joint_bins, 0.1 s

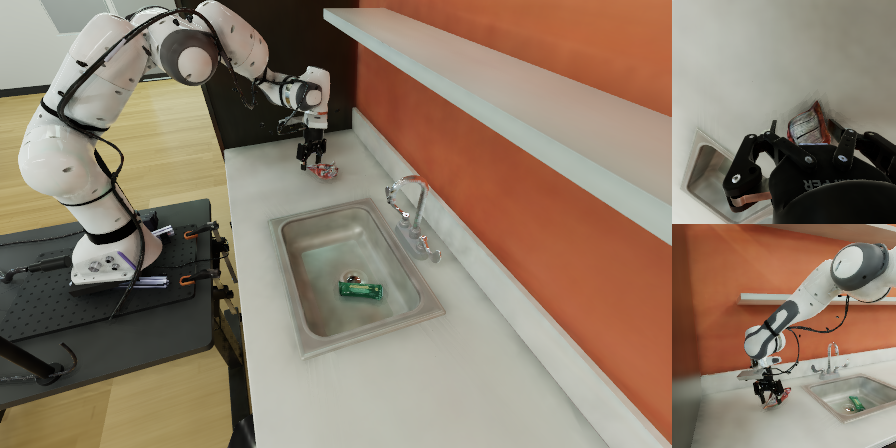R joints 13 48 15 -87 -17 118 85, 587 262 137, -19 -16 -97, 77 59 -25, 87. Camera 383 -715 778, 21 69 -69, 95 -31 -1

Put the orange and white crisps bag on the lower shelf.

127 128 128 128 128 129 128 254
